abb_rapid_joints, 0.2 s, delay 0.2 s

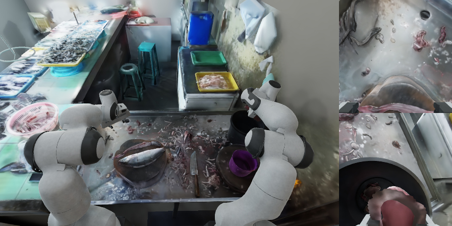R joints -22 35 2 -82 9 128 -51, 717 -569 340, 25 5 -97, 91 -34 22, 29. L joints -9 13 14 -120 -4 132 14, 572 370 287, -1 0 -100, 63 -78 -1, 75. Camera -86 -12 1129, 68 2 -73, 4 -100 1
T_ROB_R: MoveAbsJ [-22.0,34.5,1.8,-81.8,8.7,128.5,-50.7], vmax, fine, tool0;
T_ROB_R: g_MoveTo 28.8;
T_ROB_L: MoveAbsJ [-9.2,12.8,14.4,-120.2,-4.1,132.3,13.7], vmax, fine, tool0;
T_ROB_L: g_MoveTo 75.3;

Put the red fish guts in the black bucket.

T_ROB_R: MoveAbsJ [-22.0,35.9,2.0,-83.4,8.9,131.5,-51.1], vmax, fine, tool0;
T_ROB_R: g_MoveTo 27.1;
T_ROB_L: g_MoveTo 76.1;
